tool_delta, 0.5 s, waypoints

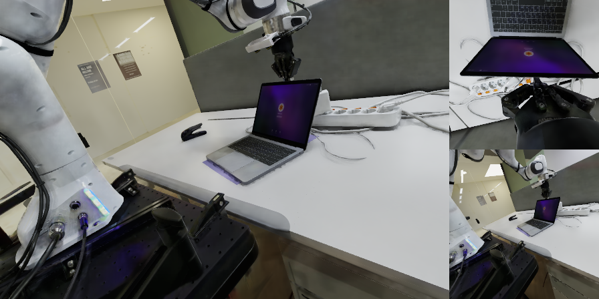R 191 154 833, 0 100 0, -45 0 89, 0. Camera 320, -11 35 93, 95 31 0

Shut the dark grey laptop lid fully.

R594500466501500499500
